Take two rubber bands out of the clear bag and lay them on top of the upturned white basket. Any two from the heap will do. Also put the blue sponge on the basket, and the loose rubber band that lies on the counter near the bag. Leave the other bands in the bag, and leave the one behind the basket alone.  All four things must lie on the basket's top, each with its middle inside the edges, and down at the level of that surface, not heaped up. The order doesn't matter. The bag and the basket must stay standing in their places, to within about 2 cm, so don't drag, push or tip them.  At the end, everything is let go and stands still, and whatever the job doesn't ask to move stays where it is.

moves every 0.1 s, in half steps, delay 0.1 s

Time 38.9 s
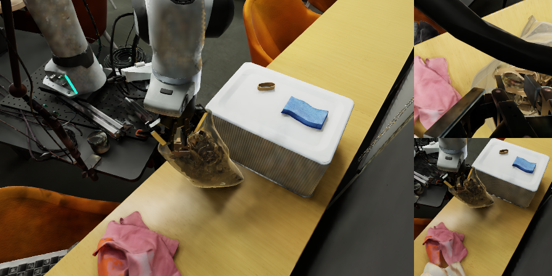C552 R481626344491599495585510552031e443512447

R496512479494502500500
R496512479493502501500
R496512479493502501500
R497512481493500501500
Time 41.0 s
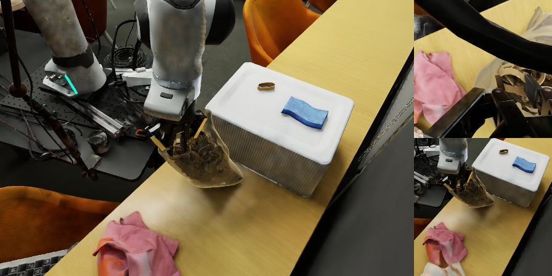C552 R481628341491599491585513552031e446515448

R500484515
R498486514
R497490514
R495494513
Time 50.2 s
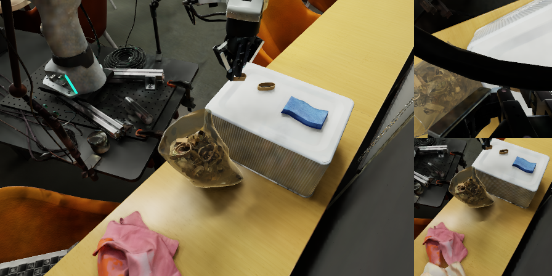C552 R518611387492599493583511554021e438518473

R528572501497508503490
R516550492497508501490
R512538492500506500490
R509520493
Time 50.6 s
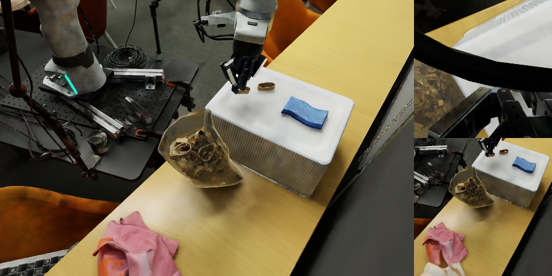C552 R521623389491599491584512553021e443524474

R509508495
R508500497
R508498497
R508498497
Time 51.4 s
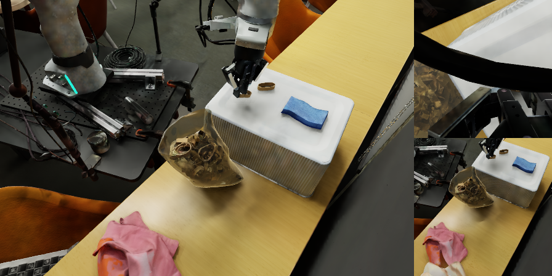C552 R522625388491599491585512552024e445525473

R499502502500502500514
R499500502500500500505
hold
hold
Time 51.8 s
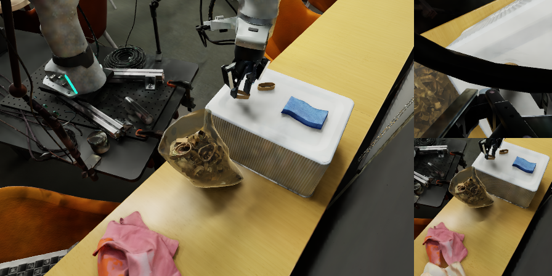C552 R522625388491599492585512551042e445525473

R497480501
R497458501
R490432494503498499500
R479412489506496496500
R453396472509494493500
R432388459515490489500
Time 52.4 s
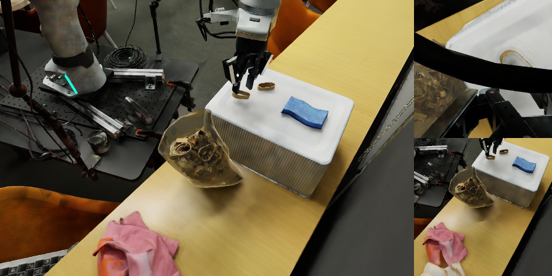C552 R523618385494599490586511550042e443523473

R408394441519486486489
R392406432523484486489
R384432424526482485491
R384454420526482485500
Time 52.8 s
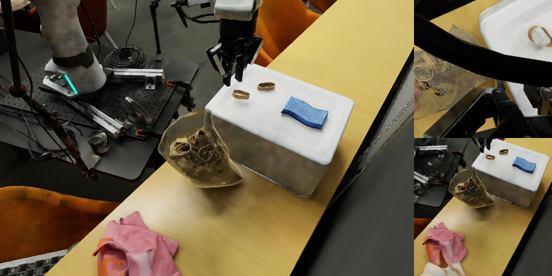C552 R513601372501600493585503553030e438515469

R396478423524482484500
R408494423521482485500
R431502441518484488500
R449504455513486490500
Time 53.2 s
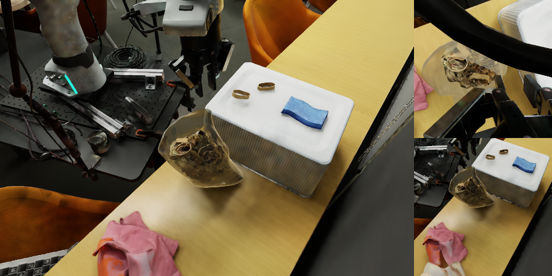C552 R497597358508600502582492556030e433507459

R472502478507488492500
R489502495504488495500
R496502505503490499500
R498504506500490500500
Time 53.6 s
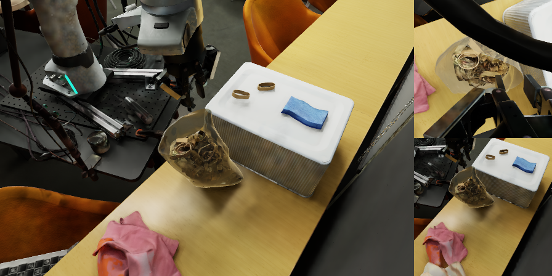C552 R493597353512599507581487557030e431503452

R498504506500492500500
R497502503500492500500
R497500503500494500500
hold
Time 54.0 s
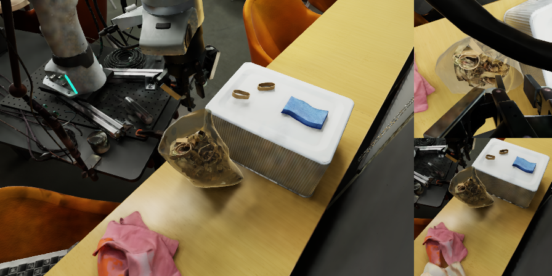C552 R493597353511599507580487559030e431503452

hold
hold
hold
hold
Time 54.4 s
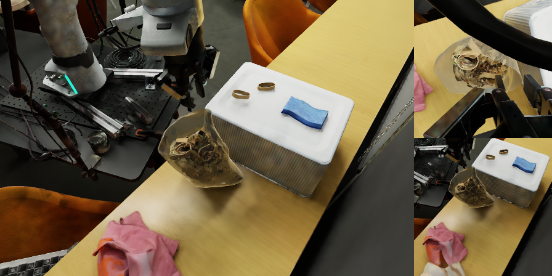C552 R493597354511599507579487560030e429502451

hold
hold
hold
hold
hold
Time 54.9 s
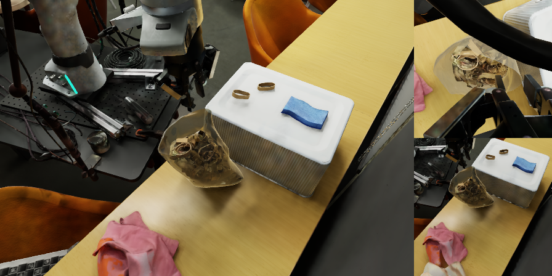C552 R493597354511599508579486560030e429502451

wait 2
R486508481
R471514464
R460532449
R458546439500498500500
R467562448
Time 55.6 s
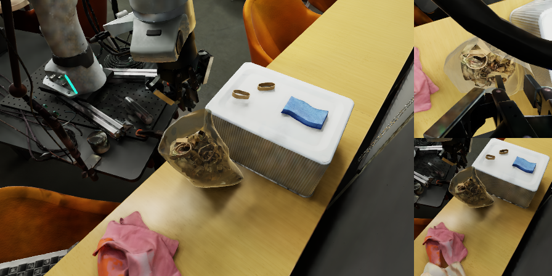C552 R489599350511599506579488560030e430502449

R477568460
R494566478
R505562489
R514556497502500494500
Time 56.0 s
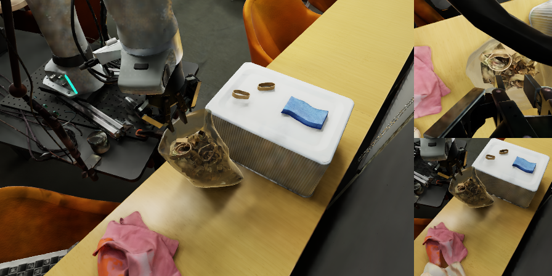C552 R483608344508599506579490561030e433503444

R517554501503500493500
R515552500502500494500
R512552498502502494500
R510552497
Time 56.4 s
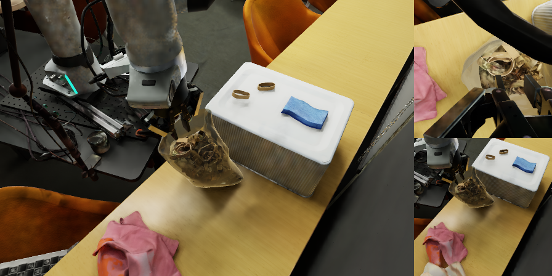C552 R485615344509599506578489562030e434504442

R508552497
R506554496
R504556495
R505556493
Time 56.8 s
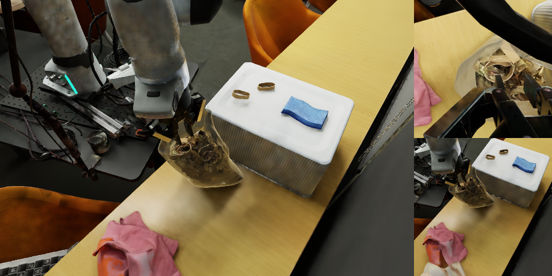C552 R486621345511599507578487561030e436505440

R503556493
R501544492
R497532490
R497522490
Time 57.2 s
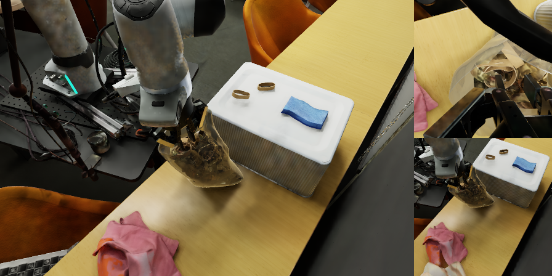C552 R487626346511599507578487562030e439507440

R497518490
R499516491
R499516491
R497514492
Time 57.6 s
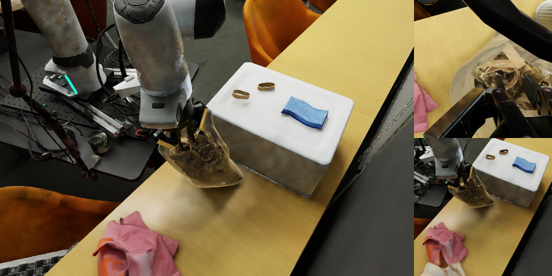C552 R487627345511599507578487561030e439508439

R499510493
R502504496
R503500497
R504498500
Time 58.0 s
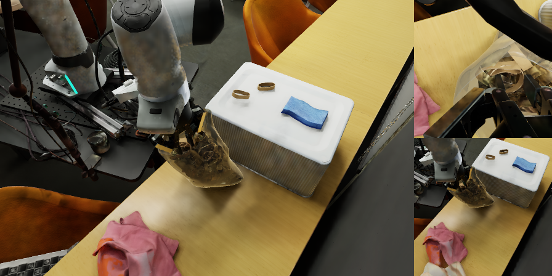C552 R486629345511599507579487560030e441509439

R504496500
hold
hold
hold
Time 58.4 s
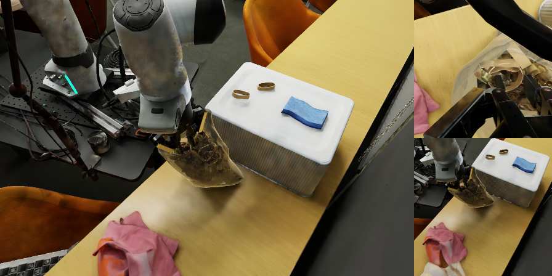C552 R487629344511599507578487561030e441509439

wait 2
R497502501
R497506501
R497508501
R497510501
R497512501
R497514501
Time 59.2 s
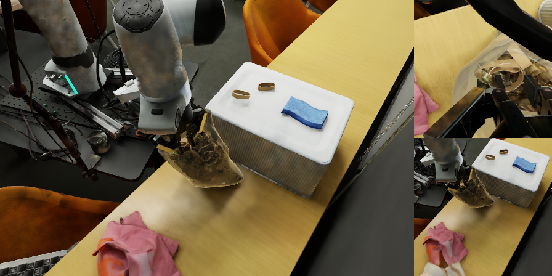C552 R487629344511599507579487560030e441509439

R499514502
R499514502
R500512500
R498508499
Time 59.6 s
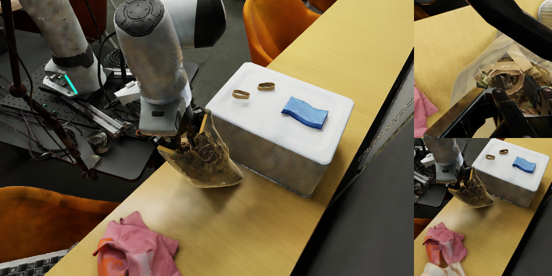C552 R487631345511599507579487560030e442509438

R498506499
R496506498
R498506499
R496506498
R497504501
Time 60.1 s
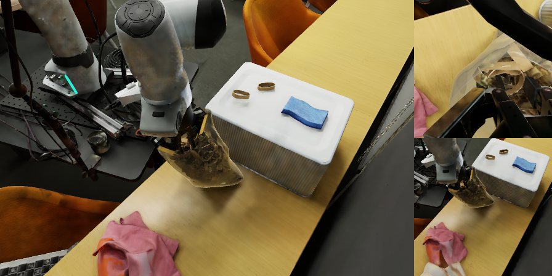C552 R487631345511599507579487560030e442510438

R497504501
R497502501
R497502501
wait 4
R497502501502500501469
R499502502502500501469
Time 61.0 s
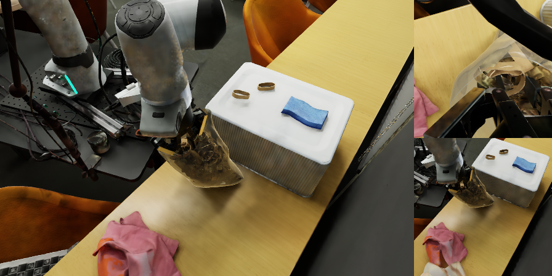C552 R487632345511599507579487561029e442510438

R499502502502500501471
R497502501502498501481
R497502503502498501481
R497502503502500501481
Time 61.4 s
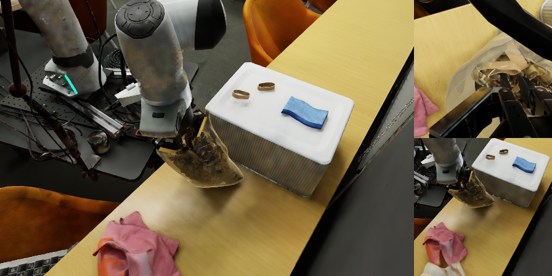C552 R487631344511599507578487561018e442510438

R498502504
R498502504
R498502504
R498502504
R498502504
R498502504
R498502504
R500502504
R500502504
R498488504
R497474503
R495462502
R493450501
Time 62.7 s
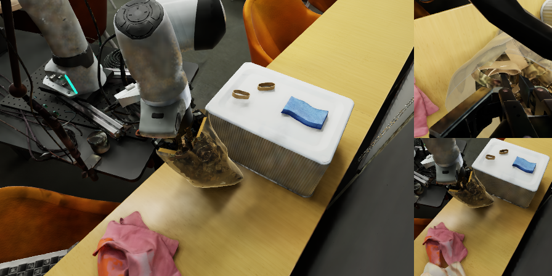C552 R486631344511599507578487561018e442510438

R496440500
R499432502
R503428503
R505426504
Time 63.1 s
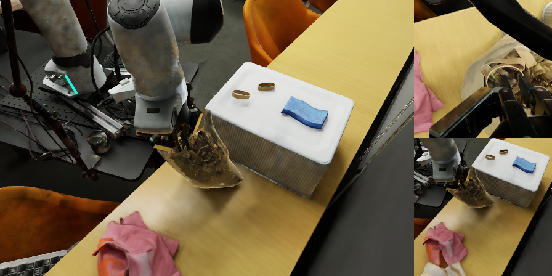C552 R484627343510599507578488562018e441509439

R507422503
R507418503
R506410502
R506406502
